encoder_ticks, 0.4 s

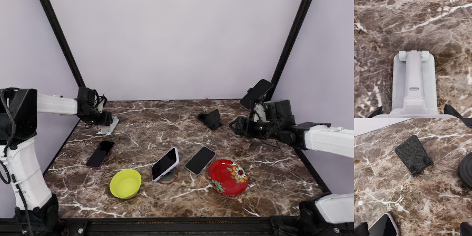R joints 23 69 36 -3 -5 23, 333 -264 145, 73 35 -58, 15 -92 -37, 95. L joints -2 110 70 -12 2 4, 483 375 60, 59 -6 -80, -11 -99 0, 65. Camera -179 -7 635, 76 1 -65, 0 -100 -2
2311,2831,2456,2012,1990,2313,95,2022,3305,2841,1908,2071,2089,65

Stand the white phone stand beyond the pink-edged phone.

2311,2831,2456,2012,1990,2313,95,2022,3305,2841,1909,2070,2089,80
